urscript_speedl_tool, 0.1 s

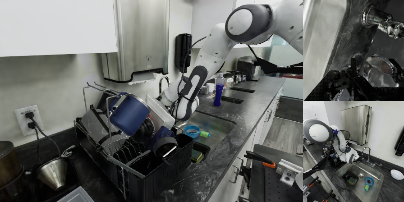R -24 394 856, -57 70 43, -70 -69 20, 56. Camera 472, 0 34 94, 100 1 0

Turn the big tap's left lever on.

speedl(in_tool([-0.017, -0.022, -0.014, 0.07, -0.03, -0.17]), a=5)
rq_move(93)
